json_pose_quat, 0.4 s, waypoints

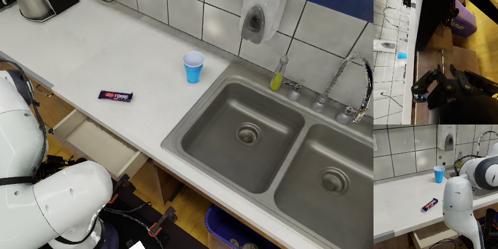R 156 344 66, 78 -50 -37, -42 1 -91, 36. Camera 14 -319 1098, 46 32 -83, 58 -82 0
{"arm": {"position": [0.156, 0.344, 0.066], "rotation": [0.213, -0.475, 0.676, -0.521], "gripper": 0.036}}

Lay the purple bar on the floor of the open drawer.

{"arm": {"position": [0.141, 0.354, 0.079], "rotation": [0.212, -0.472, 0.680, -0.520]}}
